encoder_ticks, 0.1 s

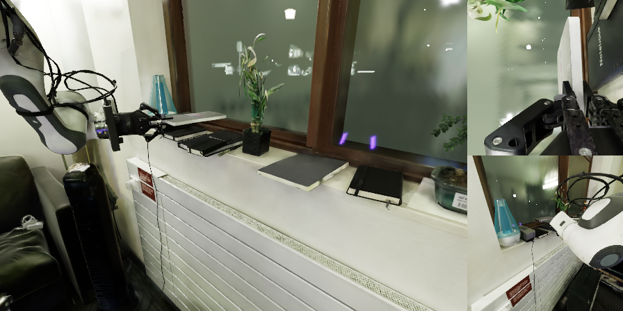R joints 23 23 19 -113 -105 93 47, 657 227 88, 80 -60 1, 1 0 -100, 12. Camera 191 -484 264, 69 63 -35, 67 -74 -2
2306,2315,2267,765,848,3108,2587,12

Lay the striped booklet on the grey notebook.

2302,2173,2294,599,907,3110,2618,0
